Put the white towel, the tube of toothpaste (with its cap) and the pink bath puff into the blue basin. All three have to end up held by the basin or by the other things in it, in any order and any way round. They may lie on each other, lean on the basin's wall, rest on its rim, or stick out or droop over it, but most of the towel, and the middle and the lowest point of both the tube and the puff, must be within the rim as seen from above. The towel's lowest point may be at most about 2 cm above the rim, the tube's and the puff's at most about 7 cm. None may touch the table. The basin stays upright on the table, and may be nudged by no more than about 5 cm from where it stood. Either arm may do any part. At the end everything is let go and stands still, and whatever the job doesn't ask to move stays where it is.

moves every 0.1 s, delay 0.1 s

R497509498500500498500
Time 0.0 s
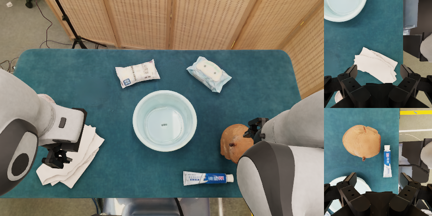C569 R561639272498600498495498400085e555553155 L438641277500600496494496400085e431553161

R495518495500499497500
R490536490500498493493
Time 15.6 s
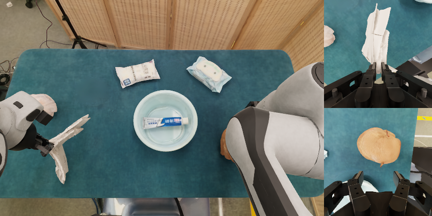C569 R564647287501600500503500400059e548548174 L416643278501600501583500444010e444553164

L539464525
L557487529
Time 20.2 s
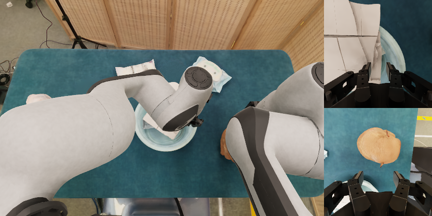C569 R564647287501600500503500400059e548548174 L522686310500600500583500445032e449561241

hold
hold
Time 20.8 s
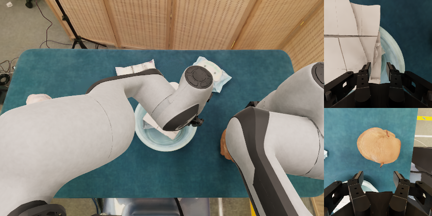C569 R564647287501600500503500400059e548548174 L522684310500600500583500445032e449560240

L497450499
L477450502
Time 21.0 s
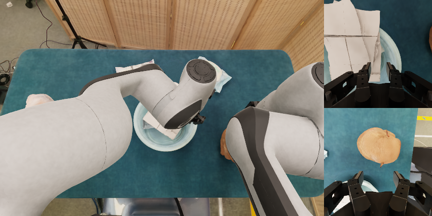C569 R564647287501600500503500400059e548548174 L522675310500600500583500445032e448557235

L460459505
L441484508499500500508
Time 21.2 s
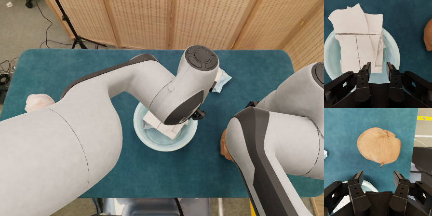C569 R564647287501600500503500400059e548548174 L517664311500600500583500445032e446553228

L438501508500500500508
L437510507500500500510
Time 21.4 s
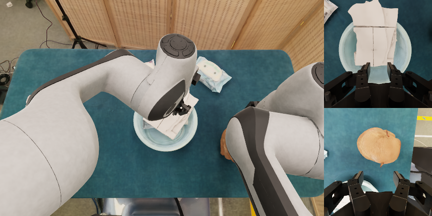C569 R564647287501600500503500400059e548548174 L504661313499600499583500445037e443550222

L437508509
L437505509500500499508
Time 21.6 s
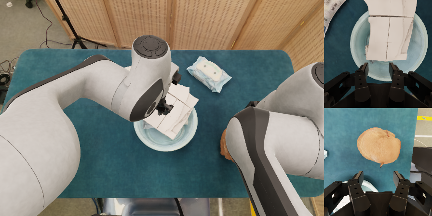C569 R564647287501600500503500400059e548548174 L490663314499600499583500445043e441549219

L438506508
L438507508500500500507
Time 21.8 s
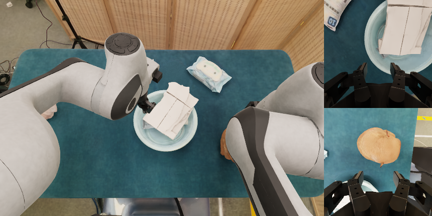C569 R564647287501600500503500400059e548548174 L477664316500600499584500445048e439548216

L437507509
L437507509501501500509
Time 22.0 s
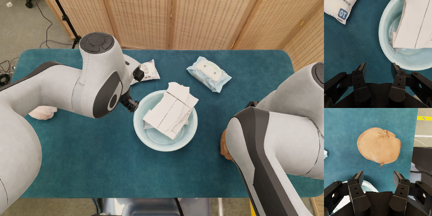C569 R564647287501600500503500400059e548548174 L463666318500600499584500445052e438548216

L437507509501501500505
L437506509500500500508
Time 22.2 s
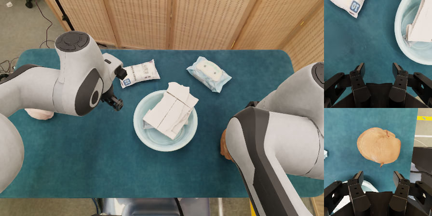C569 R564647287501600500503500400059e548548174 L450667319500600499583500445057e435548216

L438506510500500500505
L437507511500501500507
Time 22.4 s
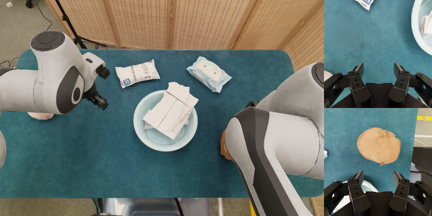C569 R564647287501600500503500400059e548548174 L436668321500600499584500445062e433548217

L437508511500501500505
L437507511500500500507
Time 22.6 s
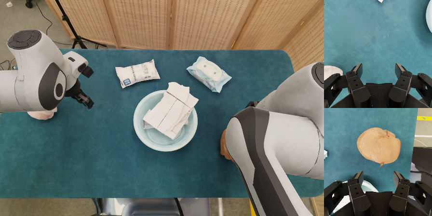C569 R564647287501600500503500400059e548548174 L423670322500600499583499445066e430549219

L437507511500500500505
L437507511500501500508
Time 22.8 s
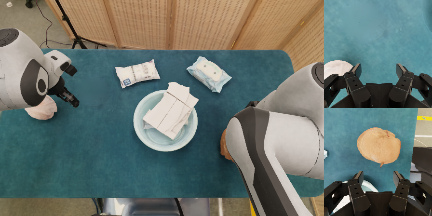C569 R564647287501600500503500400059e548548174 L410671324501600499584499445071e427550222

L436507511500501501505
L439507510500500501507
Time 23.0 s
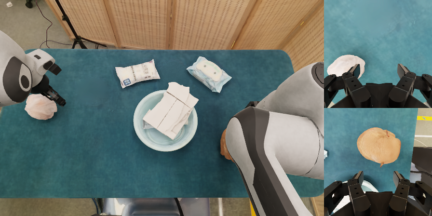C569 R564647287501600500503500400059e548548174 L396672326501600500583499445076e423552226

L442506509
L453505508500500500506
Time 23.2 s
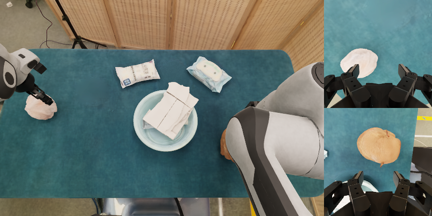C569 R564647287501600500503500400059e548548174 L383674327500600500584500445079e419554229

L462504507
L476503505
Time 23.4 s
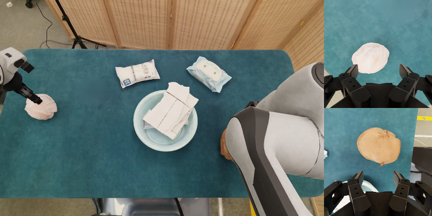C569 R564647287501600500503500400059e548548174 L373674329500600500584500445082e415556232

L483502504
L492501502
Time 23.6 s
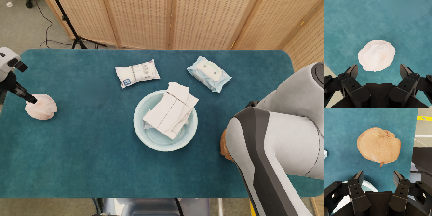C569 R564647287501600500503500400059e548548174 L369675329500600500584500445083e414557233

L498501501
hold
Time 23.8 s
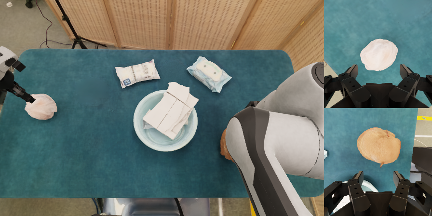C569 R564647287501600500503500400059e548548174 L367675330500600500584500445083e413557234

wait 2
L500509500
L500516500
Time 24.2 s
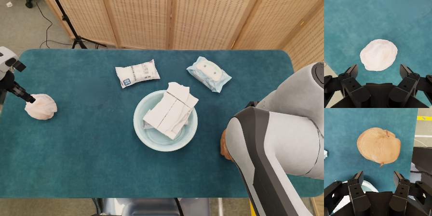C569 R564647287501600500503500400059e548548174 L368675330500600500584500445083e413558234

L500531501
L499538501
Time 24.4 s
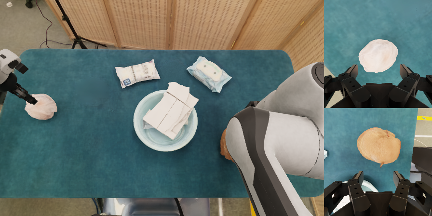C569 R564647287501600500503500400059e548548174 L368680330500600499584499445083e412559236

L499539501
L499534501
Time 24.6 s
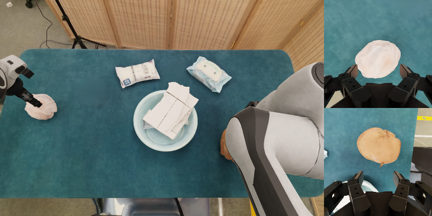C569 R564647287501600500503500400059e548548174 L368688330501600500584499445083e410562239

L499523500
L499518500
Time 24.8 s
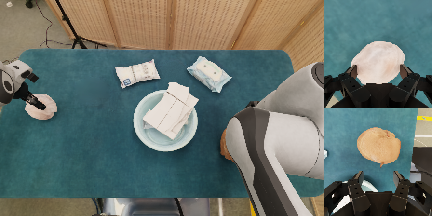C569 R564647287501600500503500400059e548548174 L368695330501600500584499445083e409564242

L499512500
L499511500
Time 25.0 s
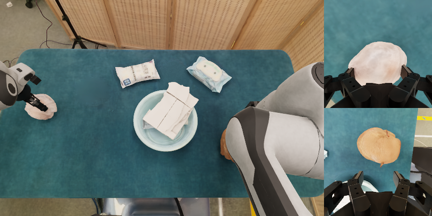C569 R564647287501600500503500400059e548548174 L368698330501600500584499445083e408565244

L499506500500500500460
L499502500500500500460
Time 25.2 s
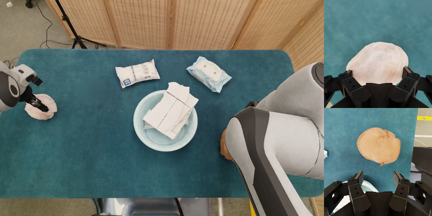C569 R564647287501600500503500400059e548548174 L368700330501600500584499445081e407566245

L499499501500501500460
L500500500500501500460
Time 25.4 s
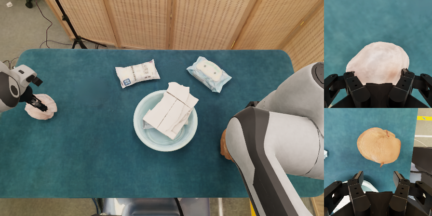C569 R564647287501600500503500400059e548548174 L368700330501600500583499445066e407567245

L500500500500500500460
L500501500500500500460
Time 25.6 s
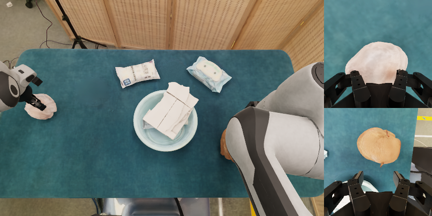C569 R564647287501600500503500400059e548548174 L368700330501600500583499445053e407566245

L500501500500500500460
L500501500500500500460
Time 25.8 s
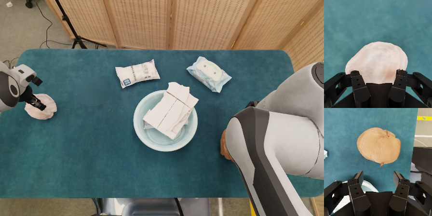C569 R564647287501600500503500400059e548548174 L368700330501600500583499445053e407566245

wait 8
L500490500
L500480500
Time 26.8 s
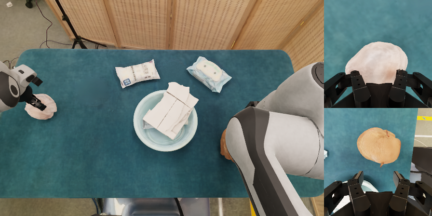C569 R564647287501600500503500400059e548548174 L368700330501600500583499445053e407566244

L500459500
L501445499
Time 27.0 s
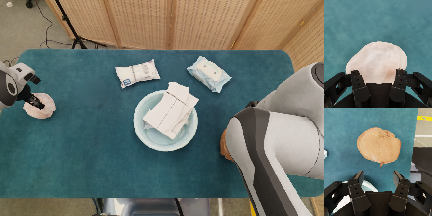C569 R564647287501600500503500400059e548548174 L368695330500600500583500445053e409564242

L501434499
L501433499
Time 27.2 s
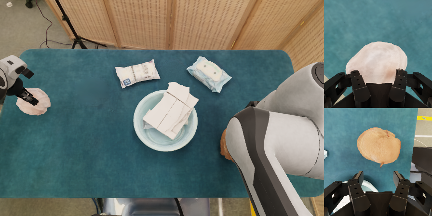C569 R564647287501600500503500400059e548548174 L367683330500600500583500445053e411560238

L517440497
L533449495
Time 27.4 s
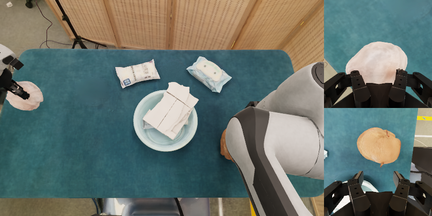C569 R564647287501600500503500400059e548548174 L368669330500600500583500445053e414556232

L555473492
L563491490
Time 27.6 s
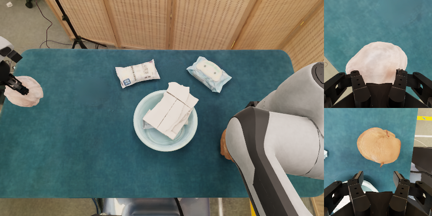C569 R564647287501600500503500400059e548548174 L377660329500600500583500444053e419553227

L567502489
L566499491
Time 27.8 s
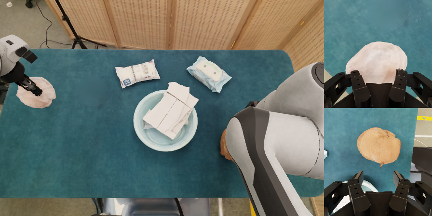C569 R564647287501600500503500400059e548548174 L390660328501600499583499444053e423550223

L564496490
L565498490
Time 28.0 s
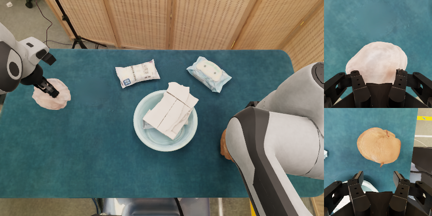C569 R564647287501600500503500400059e548548174 L404660326500600499583499444053e427549219

L565499491
L565498491
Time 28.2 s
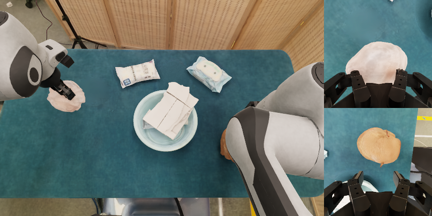C569 R564647287501600500503500400059e548548174 L418660324500600499583499444053e430548216

L564497490
L564498490
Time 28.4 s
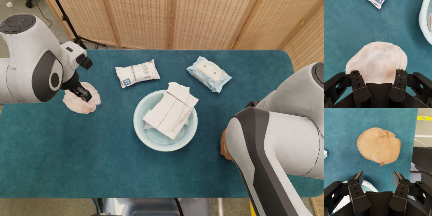C569 R564647287501600500503500400059e548548174 L432660323500600499583499444053e433547214

L564498491
L565498491
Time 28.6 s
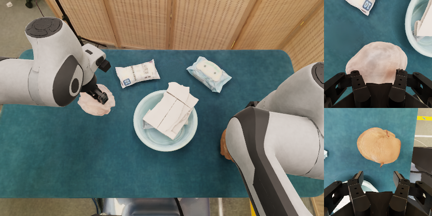C569 R564647287501600500503500400059e548548174 L446660321500600499583499444053e435547213

L564498491
L564498492
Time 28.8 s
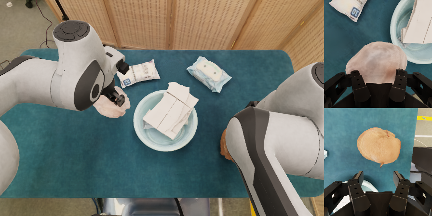C569 R564647287501600500503500400059e548548174 L460660319500600500583499444053e437547213

L564499493
L564498493
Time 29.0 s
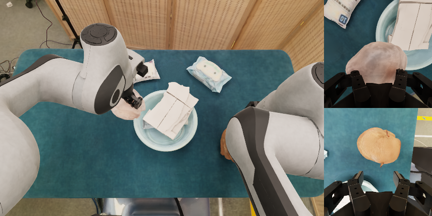C569 R564647287501600500503500400059e548548174 L473660318501600500583499444053e439548214

L562498492
L558497493
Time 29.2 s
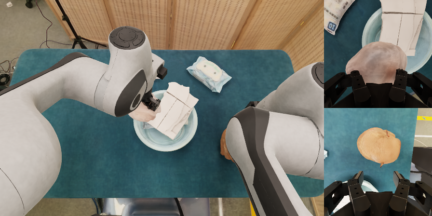C569 R564647287501600500503500400059e548548174 L487660316501600500583499444053e441548217

L543507495
L530516497
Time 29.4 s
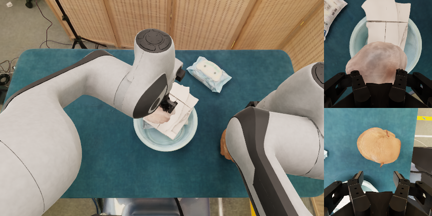C569 R564647287501600500503500400059e548548174 L499660315501600500583499444053e443550220

L512519500
L504514502
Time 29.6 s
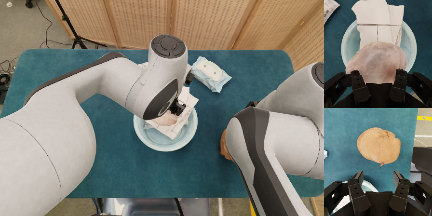C569 R564647287501600500503500400059e548548174 L504664314501600499583499445053e444551224

L499504501
hold
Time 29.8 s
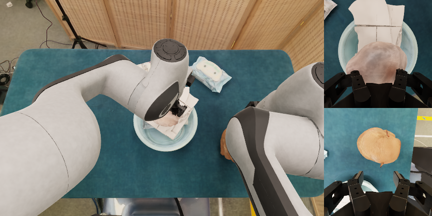C569 R564647287501600500503500400059e548548174 L505667314501600499583499445053e444552226

hold
L499498500
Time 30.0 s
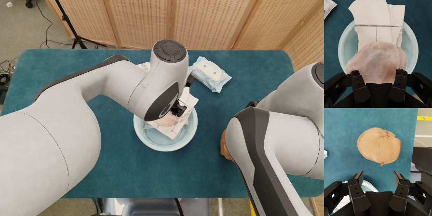C569 R564647287501600500503500400059e548548174 L505667314501600499583499445053e444552226

L499498500
hold
hold
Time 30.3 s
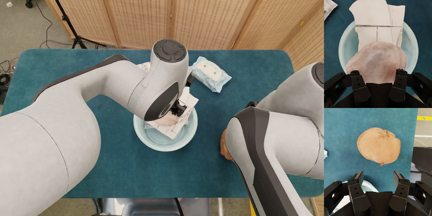C569 R564647287501600500503500400059e548548174 L505667315501600500583499445053e444552226

L500508499
L500517500
